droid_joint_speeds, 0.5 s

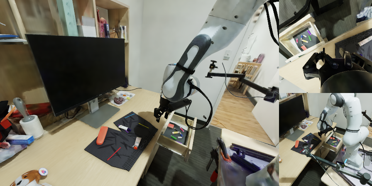R joints -20 22 1 -142 2 166 3, 452 -152 74, 3 0 -100, 38 93 1, 64. Camera 277 390 526, 49 -75 -45, -82 -57 6

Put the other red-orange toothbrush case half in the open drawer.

[0.59, 0.23, -0.10, 0.46, 0.01, -0.24, 0.88, 0.26]
